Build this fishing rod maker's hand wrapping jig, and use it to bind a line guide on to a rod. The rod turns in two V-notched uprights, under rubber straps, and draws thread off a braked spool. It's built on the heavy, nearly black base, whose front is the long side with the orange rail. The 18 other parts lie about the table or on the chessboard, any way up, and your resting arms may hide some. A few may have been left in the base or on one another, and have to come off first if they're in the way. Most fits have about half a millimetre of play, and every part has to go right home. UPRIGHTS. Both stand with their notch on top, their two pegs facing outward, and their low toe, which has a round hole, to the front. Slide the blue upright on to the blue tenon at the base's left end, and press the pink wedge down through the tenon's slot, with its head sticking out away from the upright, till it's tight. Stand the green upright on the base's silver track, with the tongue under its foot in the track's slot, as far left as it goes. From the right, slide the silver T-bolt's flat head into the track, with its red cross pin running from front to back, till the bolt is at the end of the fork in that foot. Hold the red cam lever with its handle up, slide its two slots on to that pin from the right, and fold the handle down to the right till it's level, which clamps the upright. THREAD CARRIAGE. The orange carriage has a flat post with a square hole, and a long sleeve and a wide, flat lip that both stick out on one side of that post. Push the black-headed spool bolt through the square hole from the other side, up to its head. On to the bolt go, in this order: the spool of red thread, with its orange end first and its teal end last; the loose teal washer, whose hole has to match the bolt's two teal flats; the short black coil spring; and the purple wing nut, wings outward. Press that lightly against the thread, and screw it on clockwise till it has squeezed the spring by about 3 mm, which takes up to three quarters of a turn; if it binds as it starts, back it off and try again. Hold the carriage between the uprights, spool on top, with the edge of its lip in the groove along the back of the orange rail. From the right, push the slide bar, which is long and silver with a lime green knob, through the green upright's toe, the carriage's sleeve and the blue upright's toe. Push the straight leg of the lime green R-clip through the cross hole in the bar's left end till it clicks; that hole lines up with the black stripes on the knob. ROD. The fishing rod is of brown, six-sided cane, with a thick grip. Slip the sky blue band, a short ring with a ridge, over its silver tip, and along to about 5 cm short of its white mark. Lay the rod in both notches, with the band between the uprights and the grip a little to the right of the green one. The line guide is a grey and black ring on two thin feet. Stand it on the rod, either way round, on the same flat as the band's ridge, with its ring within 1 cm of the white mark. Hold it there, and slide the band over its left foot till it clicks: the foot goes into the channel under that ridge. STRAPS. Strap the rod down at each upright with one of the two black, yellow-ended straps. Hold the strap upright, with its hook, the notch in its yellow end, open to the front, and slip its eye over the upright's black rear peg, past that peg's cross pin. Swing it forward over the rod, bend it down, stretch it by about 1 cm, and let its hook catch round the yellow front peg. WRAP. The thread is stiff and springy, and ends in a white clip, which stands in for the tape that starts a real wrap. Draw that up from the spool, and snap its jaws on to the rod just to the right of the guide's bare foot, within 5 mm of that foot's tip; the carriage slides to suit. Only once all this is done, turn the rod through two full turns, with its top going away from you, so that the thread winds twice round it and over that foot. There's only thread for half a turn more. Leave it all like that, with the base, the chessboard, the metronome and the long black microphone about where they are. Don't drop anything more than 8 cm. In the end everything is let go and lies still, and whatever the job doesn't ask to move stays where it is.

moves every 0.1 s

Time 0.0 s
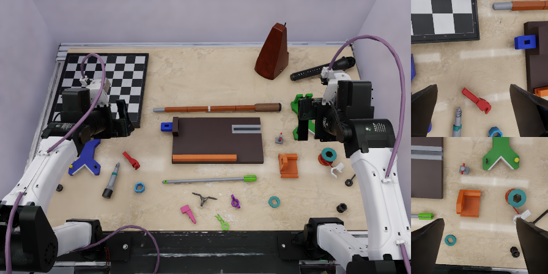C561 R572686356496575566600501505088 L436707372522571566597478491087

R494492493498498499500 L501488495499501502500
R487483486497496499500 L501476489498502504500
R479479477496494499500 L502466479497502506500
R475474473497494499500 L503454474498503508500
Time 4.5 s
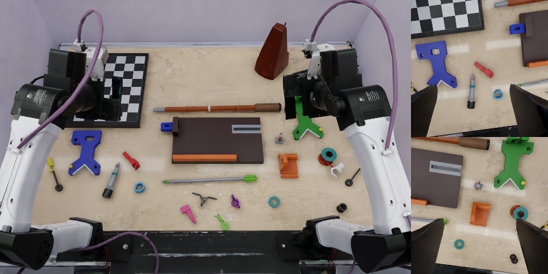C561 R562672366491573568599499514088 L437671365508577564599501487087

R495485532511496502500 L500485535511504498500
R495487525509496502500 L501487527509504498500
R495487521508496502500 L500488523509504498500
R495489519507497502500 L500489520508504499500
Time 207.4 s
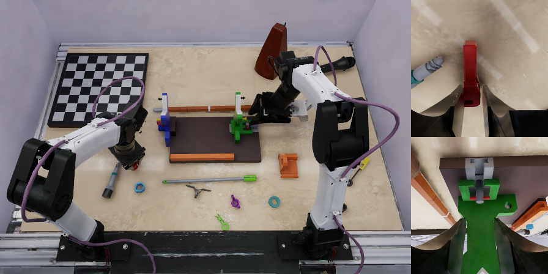C561 R536723384470595496502496400035 L443735355480596517572503570019

L503473504
L502479503503500498490
L502485502
L502488502
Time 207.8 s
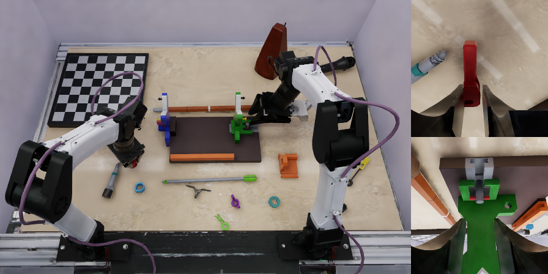C561 R536723384470595496502496400035 L443732355480596517572503570019

L503488503503500498490
L503488504503500498490
L503489504503500498490
L503492504
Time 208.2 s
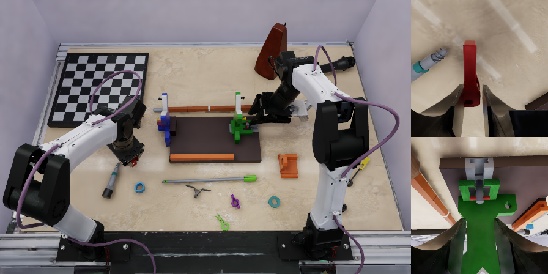C561 R536723384470595496502496400035 L443729355480596519572501570019

L502497502
hold
hold
hold
R498487498504495500512 L506492501504507502490
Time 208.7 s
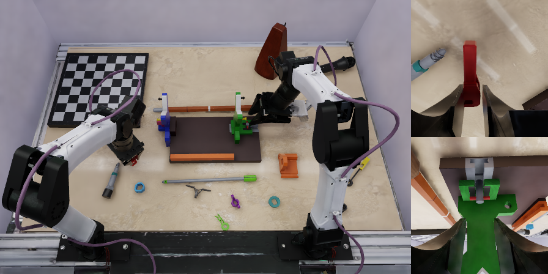C561 R536723384470595496502496400036 L443729356481596519572500570019

R496475495508490501512 L512483501509513504490
R495462493514484502509 L519475502513519506490
R495450492518481503500 L525470503516522507490
R494445490520478503500 L527470504517522508490
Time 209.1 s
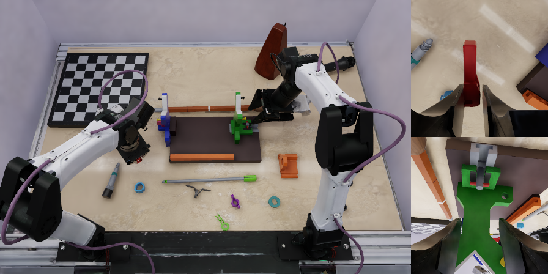C561 R536715383469595503513507401046 L450722355483593533583495556019

R493448488520477503500 L529471506517521509490
R493453488520476503500 L531471507517520509490
R492455489520475504500 L534469508518520509490
R492454490520475504500 L536468509519520509490
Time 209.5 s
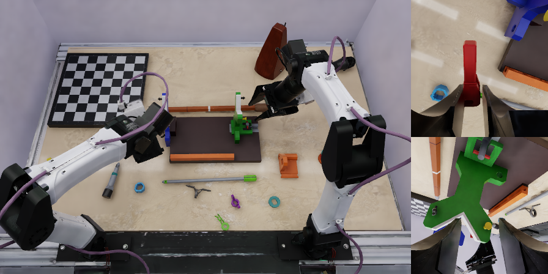C561 R535705380467594511533523408046 L461713354487586549594495534019

R491453489521475505500 L538467509520520509490
R491452490522475505500 L539466510521520508490
R491451491523475506500 L540466511521519507490
R492450491523474506500 L541466512521519507490
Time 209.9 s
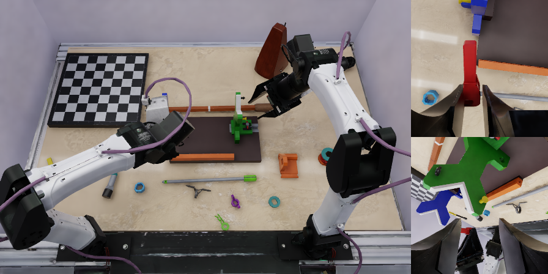C561 R535695376461590518550538422046 L473705354494576564599498512019

R492451491523474506500 L543466512521519507490
R492452491523474505500 L544466512521519507490
R492453489523474505500 L545469512521520507490
R492453489524474506500 L544469512521520507490
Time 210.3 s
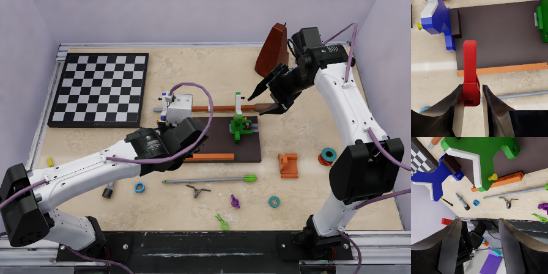C561 R534686374454585524565551443046 L485695354506565576599503490019

R493453488524475506500 L545467511521520507490
R493453487524474506500 L547465511521520507490
R494453488524475506500 L548464510521520506490
R495453488525475506500 L548465509521521505490
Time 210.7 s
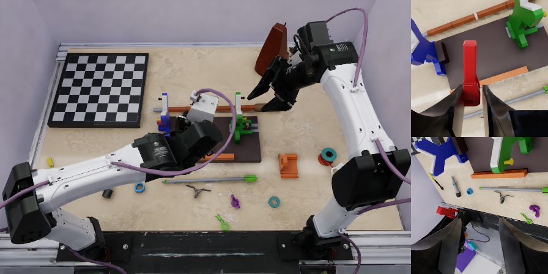C561 R532677370445579527573561469046 L496687355519553583594514470019

R496455487524475507500 L548464507521521505490
R497456486524475507500 L549463507521522504490
R496456486524474507500 L551461506521522504490
R496458486525474506500 L550462505520522503490
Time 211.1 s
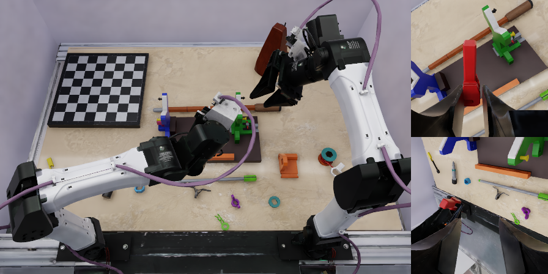C561 R532669367437572528574567496046 L506679356533541585585527454019

R495459485525474507500 L550463502519522503490
R495462485524474507500 L540473500514517500490
R495464484524474507500 L530481499509511498490
R494466484524474507500 L521489499506507497490
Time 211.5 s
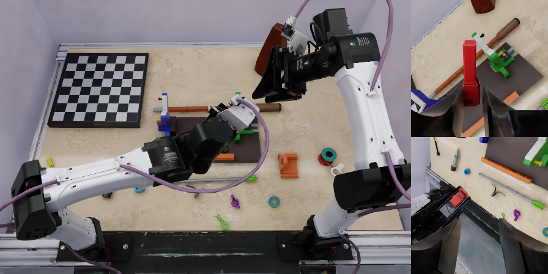C561 R532662364430566526571567521046 L513673356542534584577536447019

R493470485524474507500 L518492499504505496490
R492475486523474507500 L517494498503504495490
R491478487523474507500 L516495498502503495490
R489484489523474508500 L514496498501503495490
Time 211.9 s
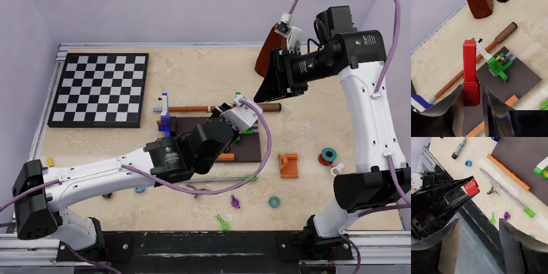C561 R531657360422559520560562551046 L516672356545532584575537445019

R487489491523474508500 L510497499501502496490
R487494494520478508500 L506495500501501497490
R488498495516482507500 L502496500
R488501495512485506500
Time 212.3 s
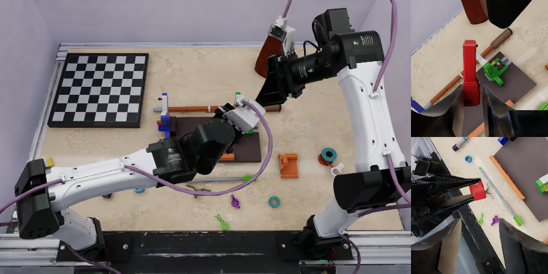C561 R530659359418555514549555568046 L518671356547529583576535445019

R488499496512487506500
R488497498512487507500
R489496498511489507500
R491492498510491507500
